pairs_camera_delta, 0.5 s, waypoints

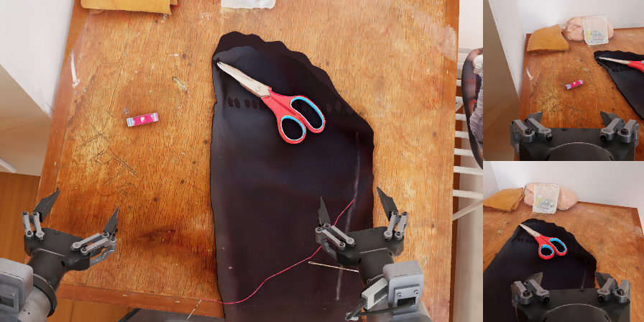R 157 50 1036, -14 -65 75, 98 -18 4, 83. L -221 58 1031, 24 -60 76, 96 26 -9, 90. Camera 1118, 0 -23 -97

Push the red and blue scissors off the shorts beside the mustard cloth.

R: position x=-76 y=-112 z=+57 rotation rx=-1.6 ry=-5.3 rz=-27.4 grip=-24
